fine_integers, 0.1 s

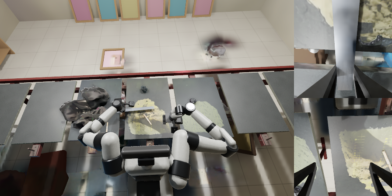R 305 -179 131, -1 2 -100, 2 100 2, 89. L 475 204 32, 0 0 -100, -100 -6 0, 25. Camera -131 -14 1196, 53 1 -85, -3 -100 -2
30517,-17938,13052,-260,-31299,-325,8901,47478,20419,3182,-22897,21477,-52,2524

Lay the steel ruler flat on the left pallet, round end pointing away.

30318,-17819,12941,-258,-31303,-350,8902,47286,20533,3230,-22941,21506,36,1560
